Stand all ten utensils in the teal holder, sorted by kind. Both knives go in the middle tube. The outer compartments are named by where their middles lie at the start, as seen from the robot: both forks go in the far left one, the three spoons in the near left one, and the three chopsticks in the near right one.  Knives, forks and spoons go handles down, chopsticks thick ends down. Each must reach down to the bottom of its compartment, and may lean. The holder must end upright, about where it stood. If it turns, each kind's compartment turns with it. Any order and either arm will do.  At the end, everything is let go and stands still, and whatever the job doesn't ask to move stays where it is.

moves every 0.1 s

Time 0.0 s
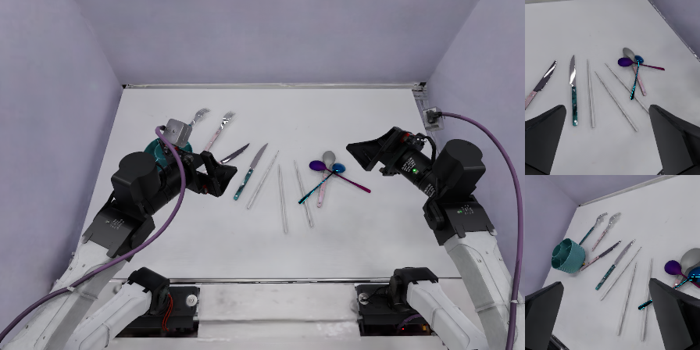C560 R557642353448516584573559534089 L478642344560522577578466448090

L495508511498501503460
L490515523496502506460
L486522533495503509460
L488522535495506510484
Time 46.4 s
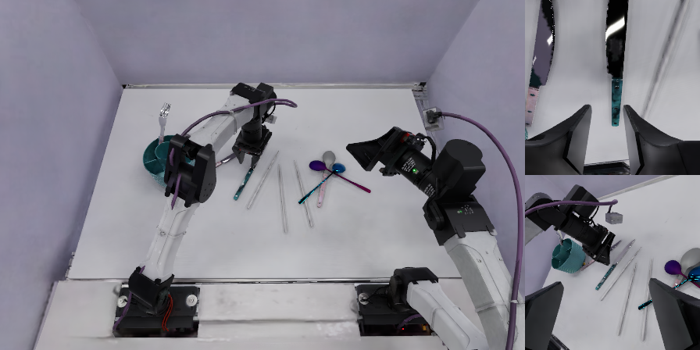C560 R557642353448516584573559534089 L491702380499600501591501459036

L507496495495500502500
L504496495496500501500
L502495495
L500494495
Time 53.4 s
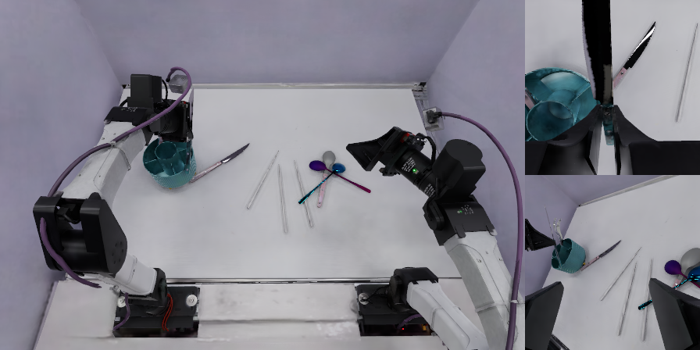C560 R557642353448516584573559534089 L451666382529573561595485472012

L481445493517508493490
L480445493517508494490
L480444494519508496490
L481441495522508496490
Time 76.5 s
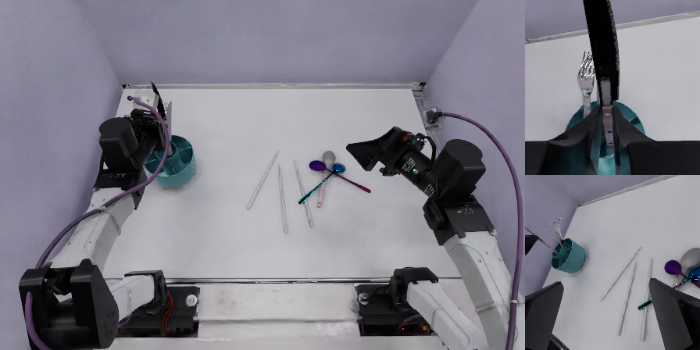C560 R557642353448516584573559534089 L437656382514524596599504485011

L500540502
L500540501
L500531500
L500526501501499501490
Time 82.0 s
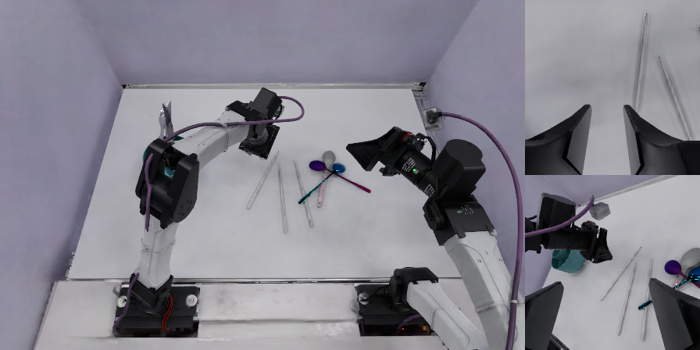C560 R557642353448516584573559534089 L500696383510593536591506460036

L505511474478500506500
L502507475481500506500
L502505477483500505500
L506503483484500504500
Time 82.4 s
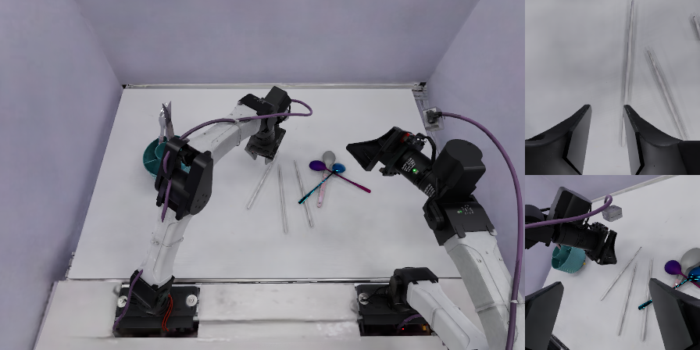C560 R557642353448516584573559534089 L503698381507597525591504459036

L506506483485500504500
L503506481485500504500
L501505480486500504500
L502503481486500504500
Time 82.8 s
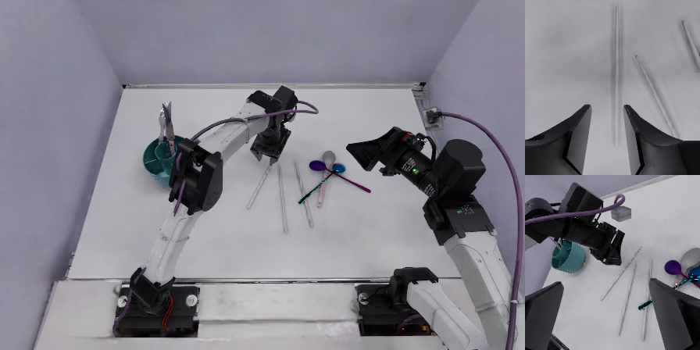C560 R557642353448516584573559534089 L506700381505598518590503457036

L503502483487500504500
L500502483488500503500
L496502480489500503500
L492500479490499503500
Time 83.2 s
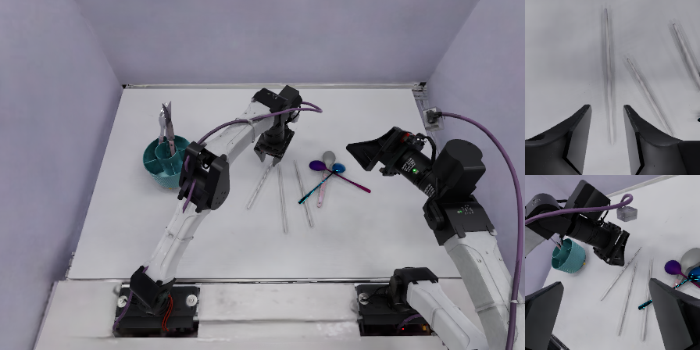C560 R557642353448516584573559534089 L508701381504599514590502456036

L493498483492499502500
L494498485493499502500
L494498485493499502500
L494498487494499502500
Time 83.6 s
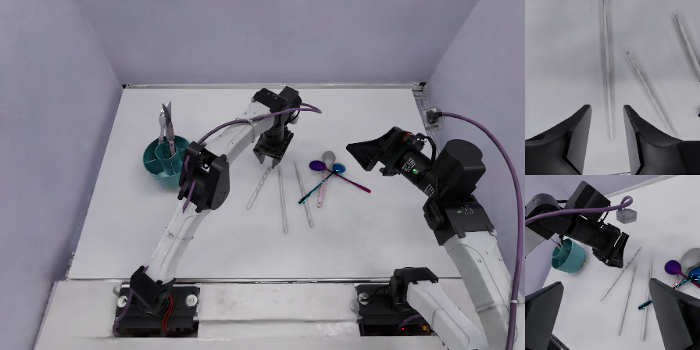C560 R557642353448516584573559534089 L507701378503599510590502457036

L496498490495499502500
L498498494497500501500
L499498498
hold
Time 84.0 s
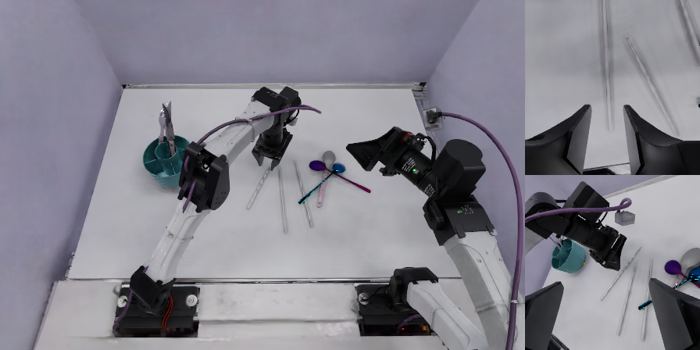C560 R557642353448516584573559534089 L506700376502600507590501457036

L500502501
L501503502
L501503502
L501502502
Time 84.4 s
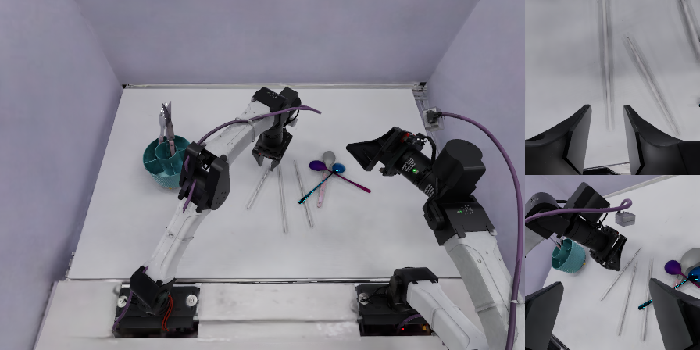C560 R557642353448516584573559534089 L506701376502600506590501457036

L501501502
L501499502
L501499502
L501499502
L501499502
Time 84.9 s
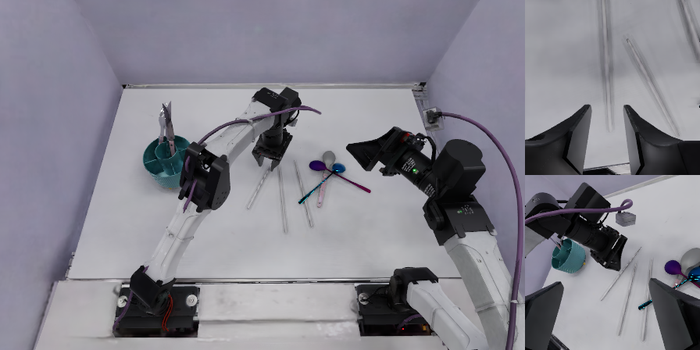C560 R557642353448516584573559534089 L506701376502600506590501457036

L499508500
L498517497
L496523494
L498511497
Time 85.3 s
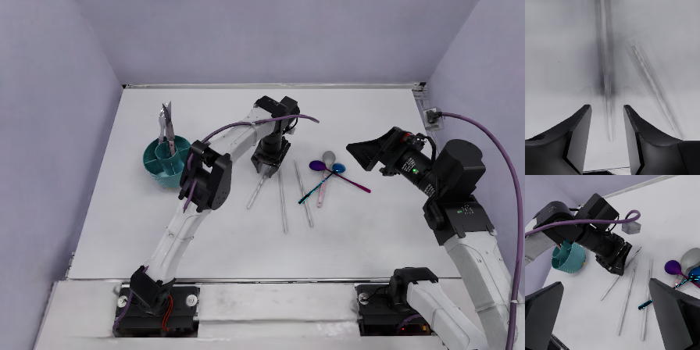C560 R557642353448516584573559534089 L505709374498600502590502457036

L502499502505500497500
L505491505507500495500
L503492503506500496500
L502493502505500497500
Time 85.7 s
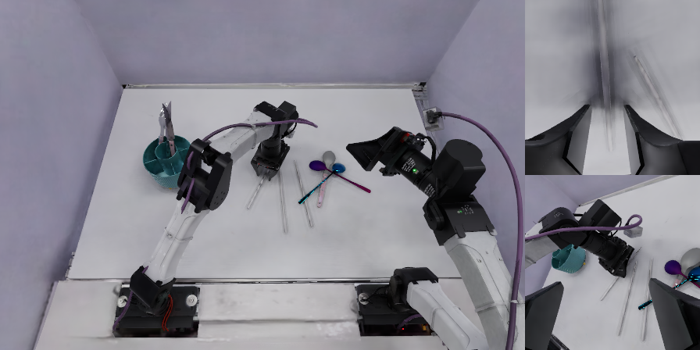C560 R557642353448516584573559534089 L505712374500600503590502457036

L501495501504500497500
L501498500504500498500
L501501500504500498500
L501501500503500498500
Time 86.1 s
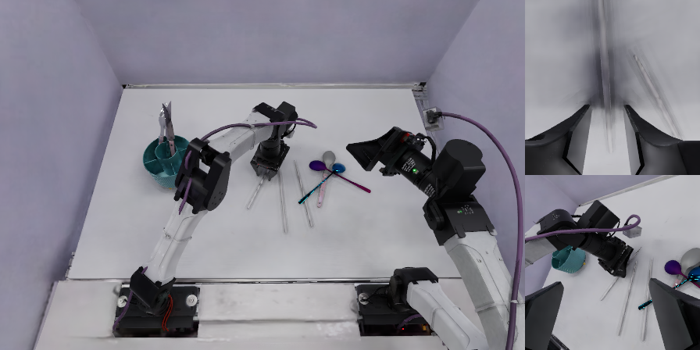C560 R557642353448516584573559534089 L505712374501600505590501457036

hold
hold
hold
hold
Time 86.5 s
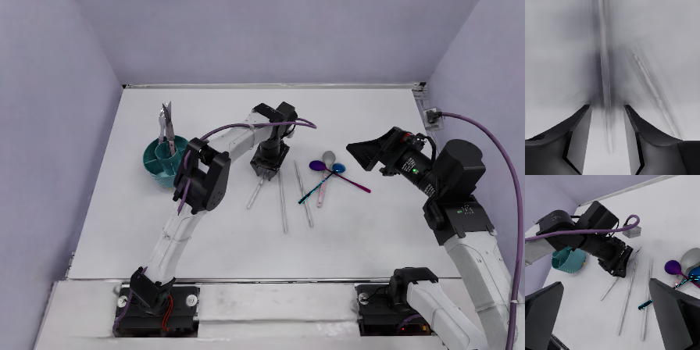C560 R557642353448516584573559534089 L505712374502600506590501457036

hold
hold
hold
hold
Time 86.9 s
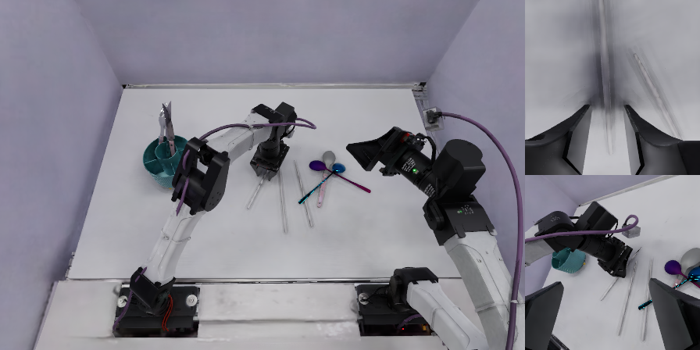C560 R557642353448516584573559534089 L505712374502600507590501457036

hold
L500501500500500500464
L500501499500500500464
L498501499500500501476
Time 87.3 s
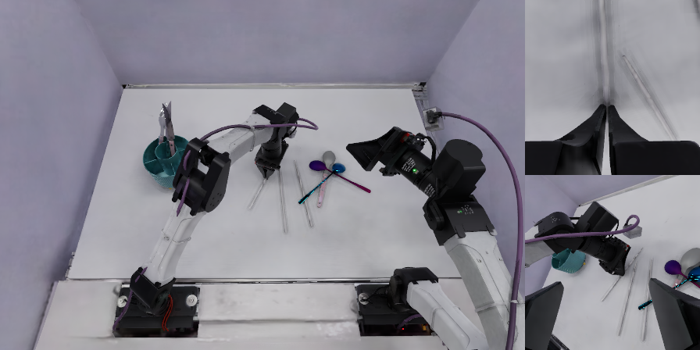C560 R557642353448516584573559534089 L507712373504600508590500456005

L494501500
L494501500
L494501500
L494501500
L494501500
L495501500
L496501499
L495487499
L495473499500499501496
L491460501503499500496
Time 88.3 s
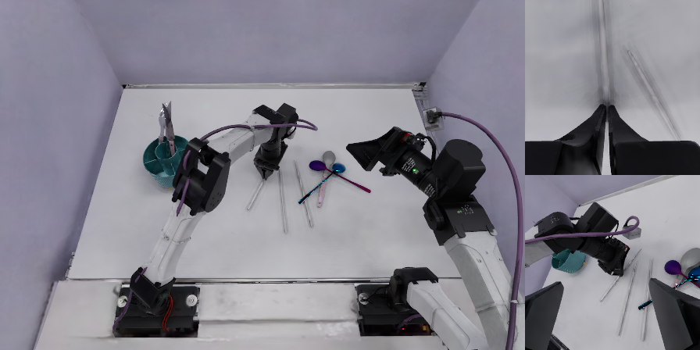C560 R557642353448516584573559534089 L505711372501600506590502456005

L490447505508499497496
L488437511514499493496
L484431513518499490496
L483433516521500488496
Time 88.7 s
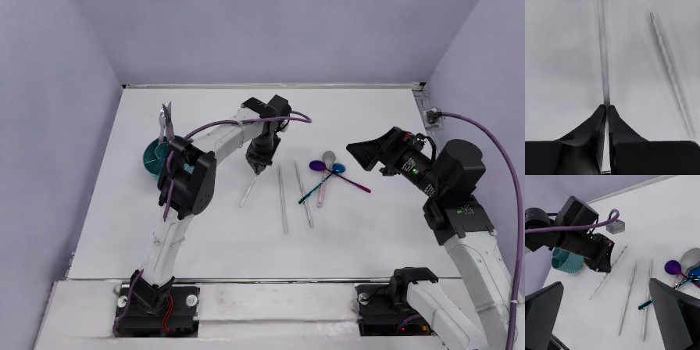C560 R557642353448516584573559534089 L499699372502599513591503459005

L485439520523500487496
L487445521524501488496
L488446522525501488496
L489445523525501488496
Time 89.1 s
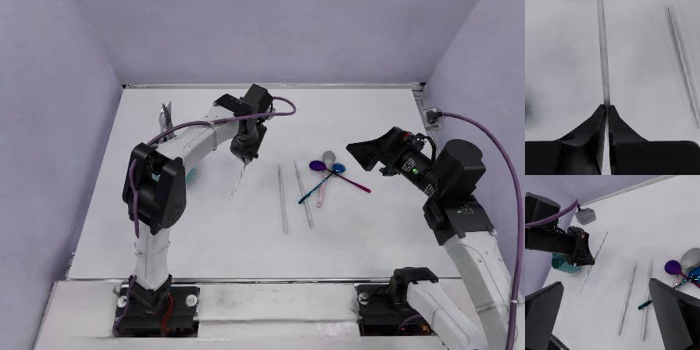C560 R557642353448516584573559534089 L491687374509595530592503461005

L489442524526501487496
L487441525527501487496
L486441524527502488496
L486442524526502488496
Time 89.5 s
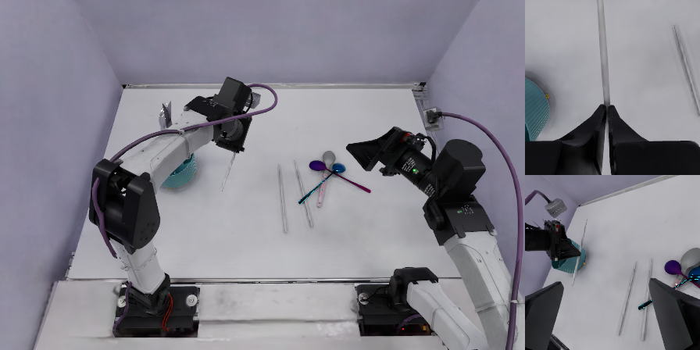C560 R557642353448516584573559534089 L483675377516587547593503464005

L486441524526502488496
L484443523526502489496
L483444521525503489496
L481445521524504489496
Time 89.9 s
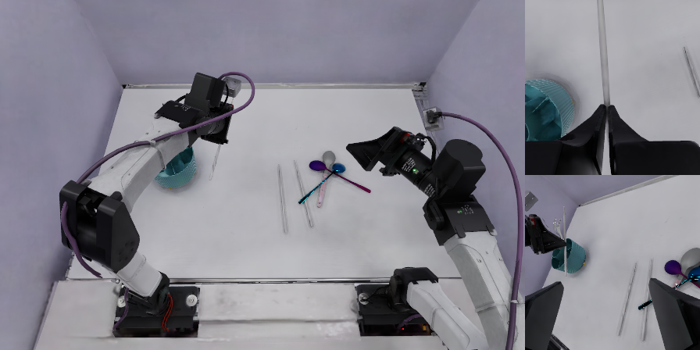C560 R557642353448516584573559534089 L475666380518578560594504467005

L481445521524505488496
L479449520523505489496
L478451519522506490496
L490458515518507492496
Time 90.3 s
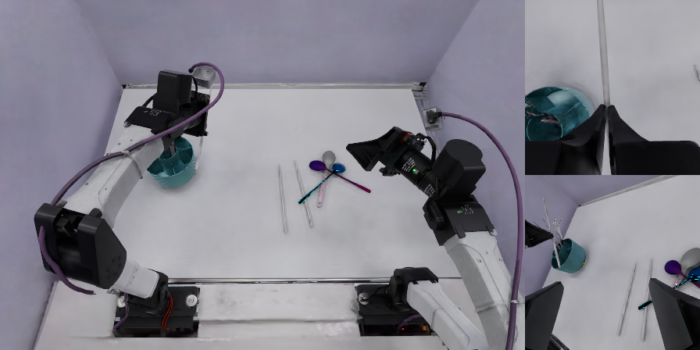C560 R557642353448516584573559534089 L462657384520566572596502471005

L491462515516508493496
L493467513515508494496
L491469511514508494496
L494470510513507495496
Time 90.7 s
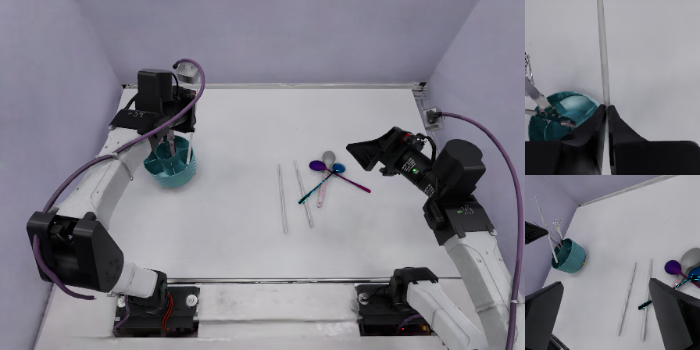C560 R557642353448516584573559534089 L457655386523562575596501471005

L497469510512507496496
L500470509512508496496
L501473508511508496496
L500473508511507496496
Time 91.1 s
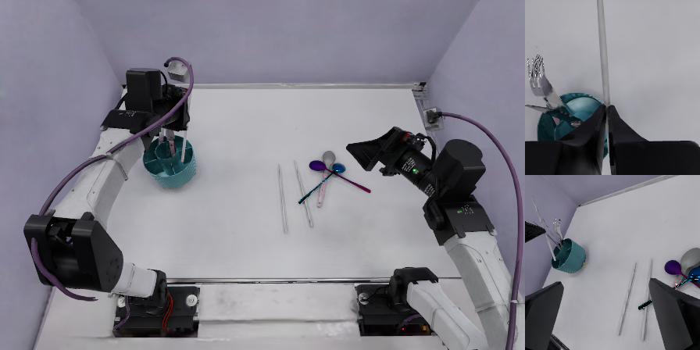C560 R557642353448516584573559534089 L452654387524560576595500470005

L499474508511506497496
L501474507511506497496
L501473507511507497496
L501473507511507497496
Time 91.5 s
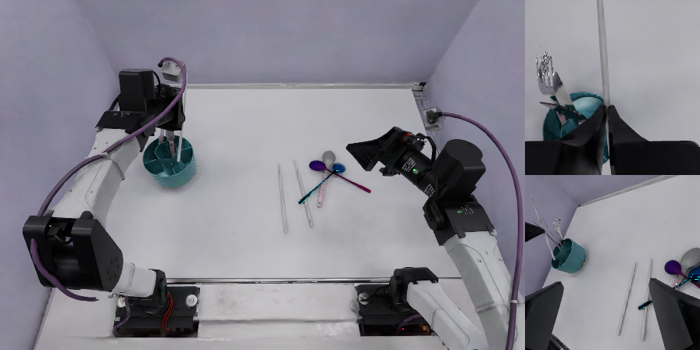C560 R557642353448516584573559534089 L450655388524560577596499470005

L504472507511507497496
L507473507511506498496
L510473506510506498496
L509473506510506498496
L509473506510506498496
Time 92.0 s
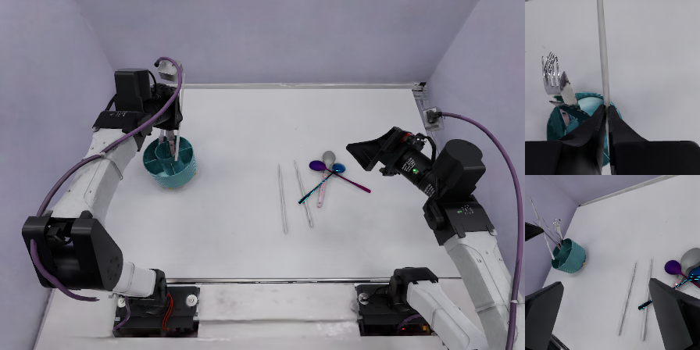C560 R557642353448516584573559534089 L448654388525559577595499470005

L508473506510506498496
L508475506510505498496
L506479506508504498496
L504485505505502499496
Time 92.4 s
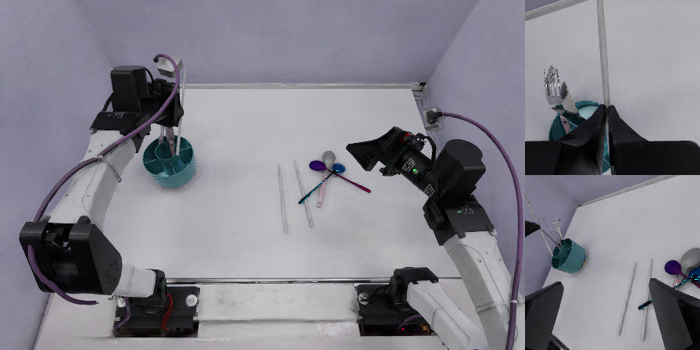C560 R557642353448516584573559534089 L450649389529553580594500466005

L501492504
L500496502
L499498502
hold
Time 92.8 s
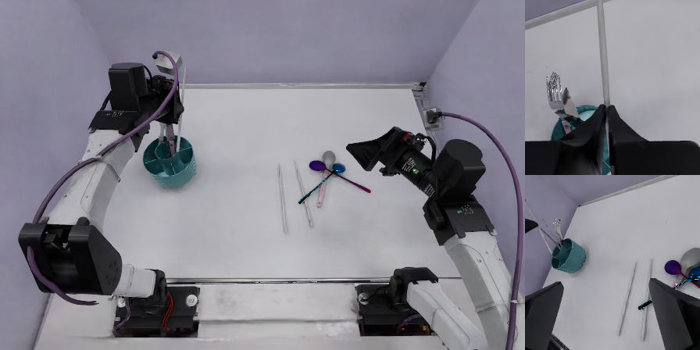C560 R557642353448516584573559534089 L450647390530551581594500465005

L499502501
L499503500
L499504500
L499506500
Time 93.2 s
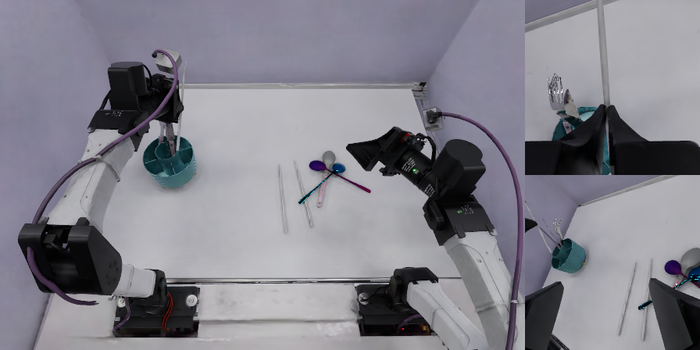C560 R557642353448516584573559534089 L450646390530550581594500465005

L499506500
L499505500
L499505499
L499504499
L499503499
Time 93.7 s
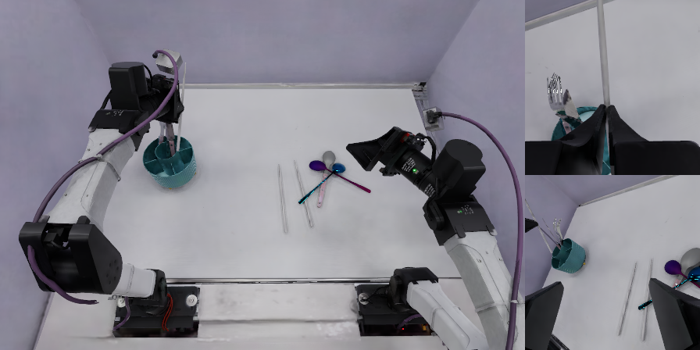C560 R557642353448516584573559534089 L450647390530551581594500465005

L499503499
L499517497
L498532496
L498532496
L498537495
L499530498504500500496
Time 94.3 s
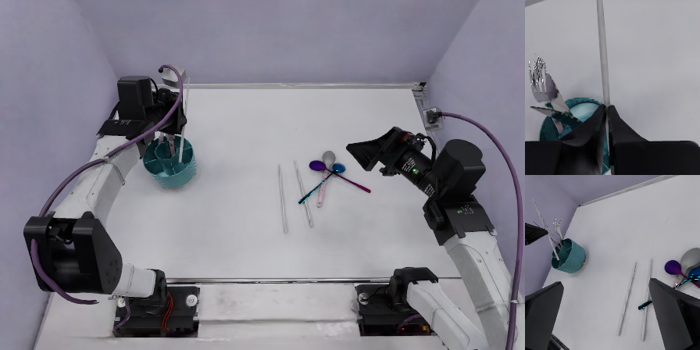C560 R557642353448516584573559534089 L450659388530556578594499465005

L499522499506500500496
L499523498506500500496
L499516500507500500496
L499517500507500500496
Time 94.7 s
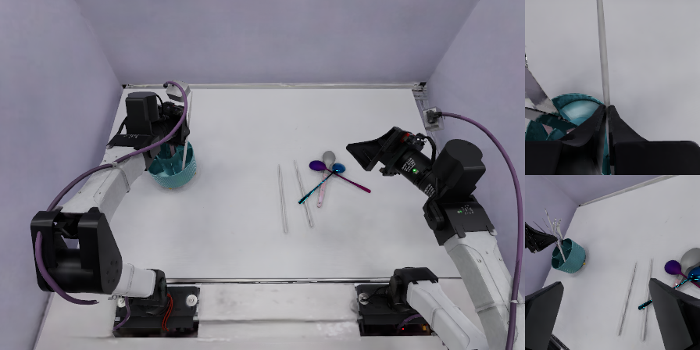C560 R557642353448516584573559534089 L450669387530556577594498465005

L499510500506500500496
L499508501506500500496
L499507501506500500496
L498511499505500500496
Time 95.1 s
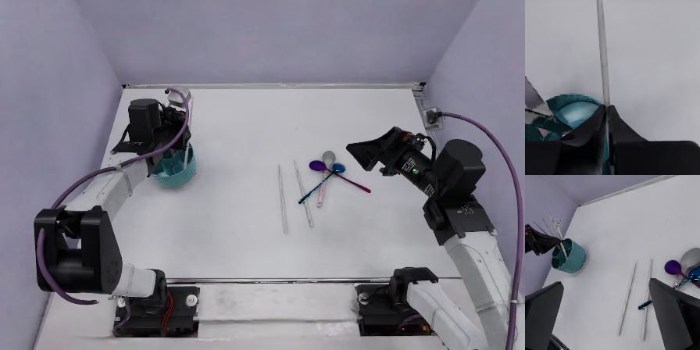C560 R557642353448516584573559534089 L450672387530554579594499465005

L498513498504500500496
L498511499503500500496
L499510499503501500496
L499511499
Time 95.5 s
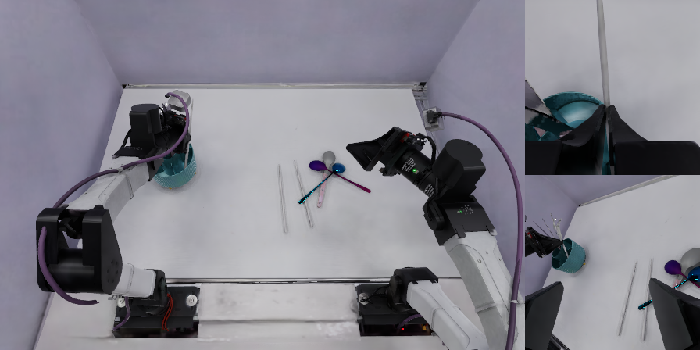C560 R557642353448516584573559534089 L450674387529553580594500466005

L500514498
L500513498
L501510498
L501507498
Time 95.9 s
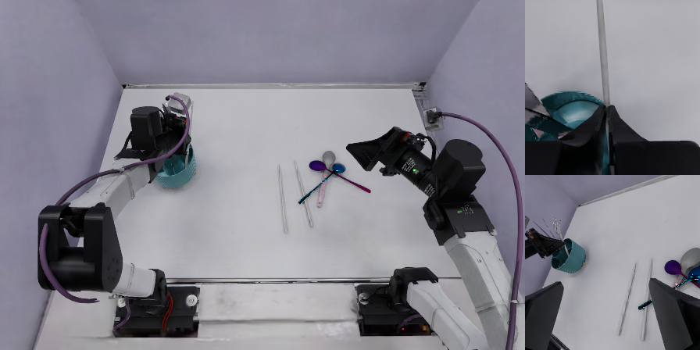C560 R557642353448516584573559534089 L449676387529553580594500466005

L501506498
L501507497
L501506497
L501503498
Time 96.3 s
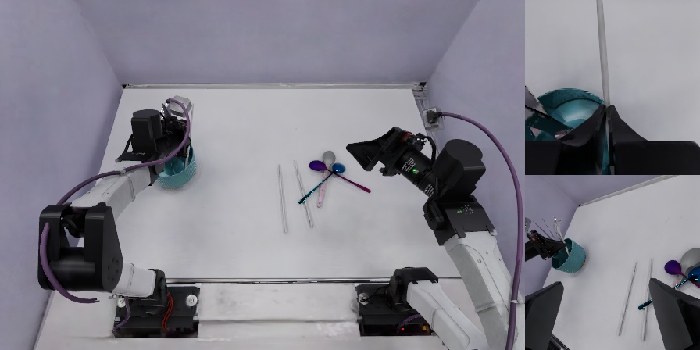C560 R557642353448516584573559534089 L449678386529553580594500466005

L502499500
L502499500
hold
hold
